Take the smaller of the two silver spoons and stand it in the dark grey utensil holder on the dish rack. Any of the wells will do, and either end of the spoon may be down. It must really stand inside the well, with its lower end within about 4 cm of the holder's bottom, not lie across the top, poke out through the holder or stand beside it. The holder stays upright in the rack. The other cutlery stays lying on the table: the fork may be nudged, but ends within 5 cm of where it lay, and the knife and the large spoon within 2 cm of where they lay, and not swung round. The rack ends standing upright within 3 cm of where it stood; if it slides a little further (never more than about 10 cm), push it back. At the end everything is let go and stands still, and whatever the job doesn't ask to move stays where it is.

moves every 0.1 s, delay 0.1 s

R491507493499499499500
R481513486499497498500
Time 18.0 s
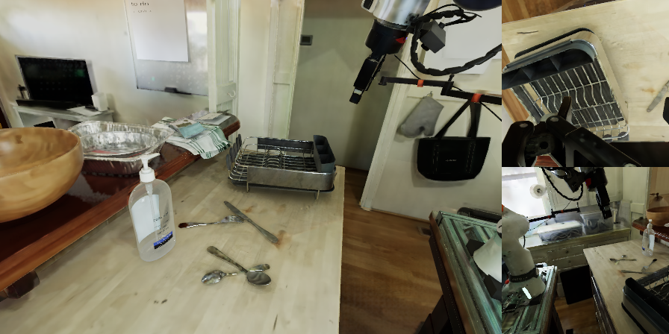C526 R569528405493595531446523419084e678449328

R471520479498496496500
R463523475498495496500
R459524475497496496500
R456523476497496496500
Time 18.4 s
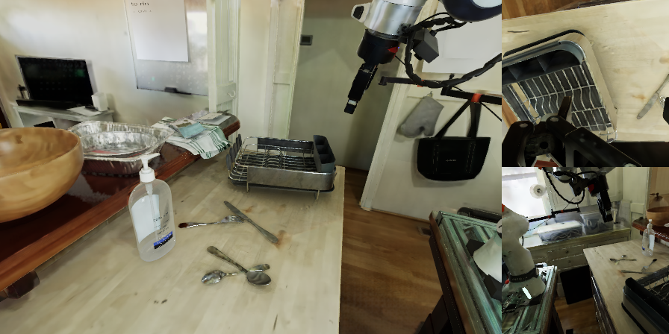C526 R563535399496595530452524416084e673447331

R456523476496496496500
R455522476496496496500
R455523476496496496500
R455523476496495496500
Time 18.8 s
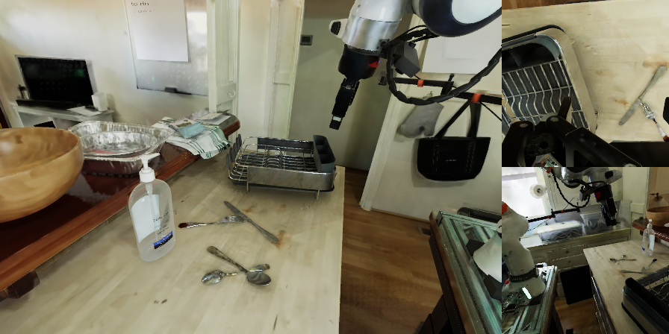C526 R553542392499596527458524412084e662444336

R455524476496495496500
R455524476496495496500
R455525476497495495500
R456524477497495495500
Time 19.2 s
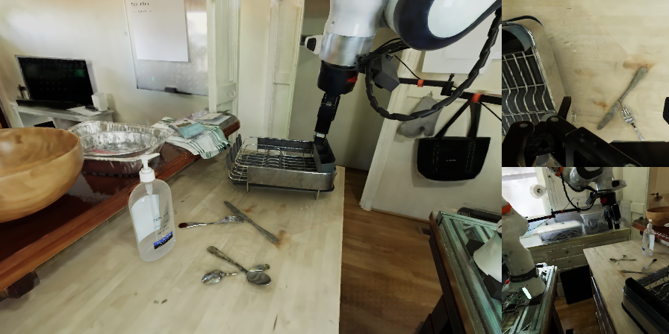C526 R542550384502597523465523409084e650444342

R456525478498495495500
R457525479498495494500
R457525479498495494500
R458526479498494493495
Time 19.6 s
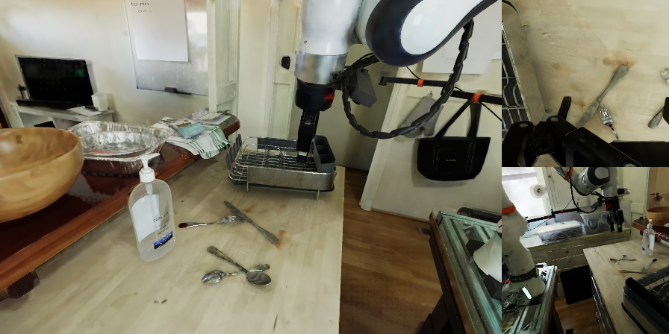C526 R531558377505598521473521406084e637445348

R459526479498494492495
R460526480498494492500
R460526480497494492500
R460527480497494491500
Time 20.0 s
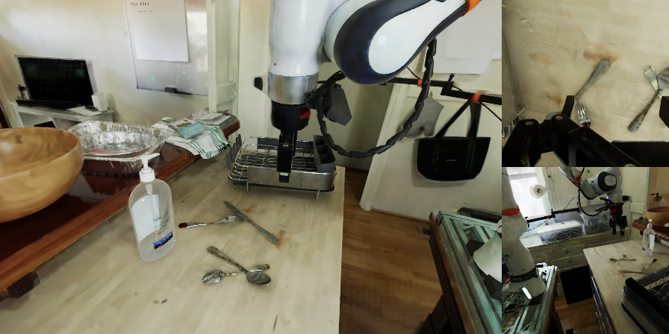C526 R522566370510598518481519404078e624450353

R461527480498493491500
R461528480497492491493
R461529480497491490493
R461529481497490490495
